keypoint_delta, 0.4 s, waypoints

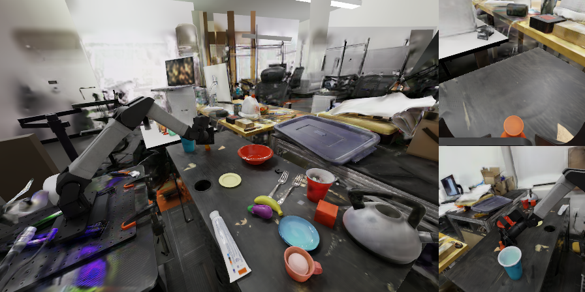R -107 373 853, 9 37 92, 99 0 -10, 58. Camera 419, -4 42 90, 100 9 0

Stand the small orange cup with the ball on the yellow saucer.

R501491490482502501514502499
